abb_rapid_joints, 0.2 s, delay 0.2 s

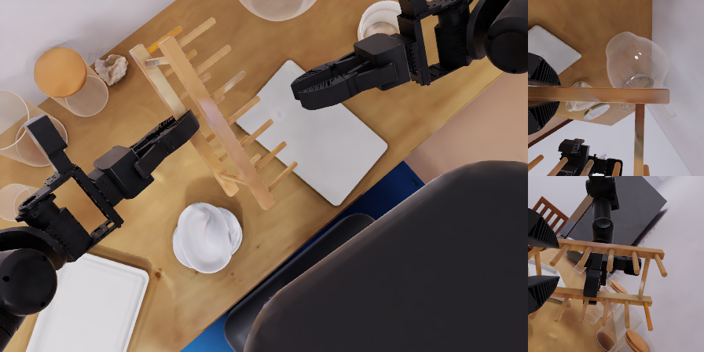R joints 27 -49 -1 -114 -70 28 55, 289 -154 239, 26 97 -1, 61 -17 -78, 29. L joints -64 52 -103 -99 103 9 -28, 377 -6 188, 9 -96 -26, -54 -26 80, 14. Camera 159 24 887, 12 -9 -99, -63 -78 0
T_ROB_R: MoveAbsJ [27.4,-49.4,-0.8,-113.8,-70.0,27.8,55.2], vmax, fine, tool0;
T_ROB_R: g_MoveTo 29.5;
T_ROB_L: MoveAbsJ [-63.7,52.4,-102.7,-99.3,103.4,8.5,-28.1], vmax, fine, tool0;
T_ROB_L: g_MoveTo 13.8;

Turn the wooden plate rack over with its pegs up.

T_ROB_R: MoveAbsJ [23.1,-43.7,4.0,-112.7,-68.8,27.3,56.7], vmax, fine, tool0;
T_ROB_R: g_MoveTo 31.3;
T_ROB_L: MoveAbsJ [-61.9,50.0,-102.3,-90.8,100.7,5.1,-42.0], vmax, fine, tool0;
T_ROB_L: g_MoveTo 0.4;
